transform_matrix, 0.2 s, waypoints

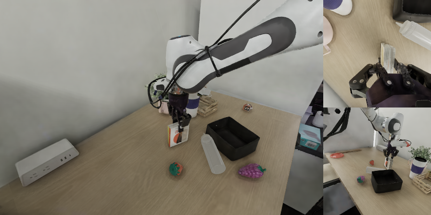R 760 98 85, -1 1 -100, -92 40 2, 41. Camera 476 525 501, 56 -64 -53, -77 -64 -4
matrix: -0.399 -0.917 -0.012 0.760 -0.917 0.399 0.011 0.098 -0.006 0.015 -1.000 0.085; gripper: 0.041

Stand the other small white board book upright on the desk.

matrix: -0.395 -0.919 -0.017 0.758 -0.919 0.395 0.005 0.097 0.002 0.017 -1.000 0.085; gripper: 0.030
